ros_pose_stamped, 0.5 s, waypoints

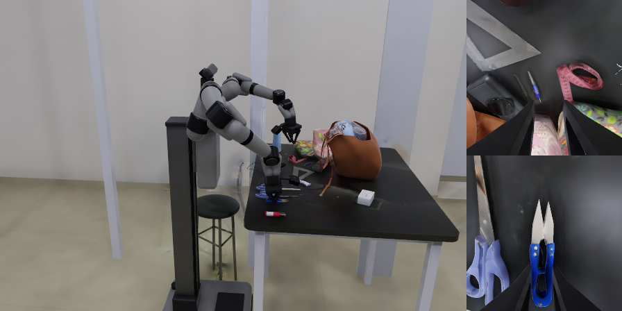R 338 -212 24, 9 26 -96, 9 -96 -25, 18. L 429 234 139, 14 10 -99, -57 82 0, 26. Base. Camera 302 -1802 796, -8 94 -34, 100 9 0
right_pose: {position: {x: 0.3378, y: -0.2115, z: 0.0239}, orientation: {x: -0.990, y: -0.039, z: -0.051, w: 0.128}}
right_gripper: {position: 0.0179}
left_pose: {position: {x: 0.4287, y: 0.2343, z: 0.1392}, orientation: {x: -0.298, y: 0.951, z: 0.026, w: 0.081}}
left_gripper: {position: 0.0261}
base: {forward: 0.0000, left: 0.0000, turn_left: 0.000}

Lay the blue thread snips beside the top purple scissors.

right_pose: {position: {x: 0.3377, y: -0.2122, z: 0.0180}, orientation: {x: -0.990, y: -0.032, z: -0.052, w: 0.126}}
right_gripper: {position: 0.0000}
left_pose: {position: {x: 0.4286, y: 0.2343, z: 0.1391}, orientation: {x: -0.298, y: 0.951, z: 0.026, w: 0.080}}
left_gripper: {position: 0.0257}
